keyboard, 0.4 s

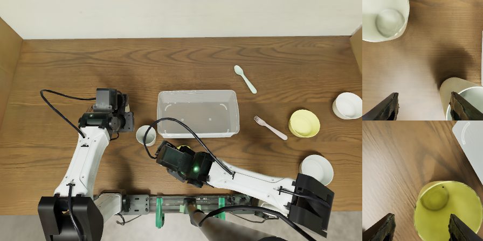R -14 806 117, -24 94 25, 54 -8 84, 47. L -207 792 259, 7 94 33, 100 -8 0, 47. Camera 922, 0 95 32, 100 0 0

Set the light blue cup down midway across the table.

R> a5 f25 w2 x1 L> d24 f27 s9 e11 x1
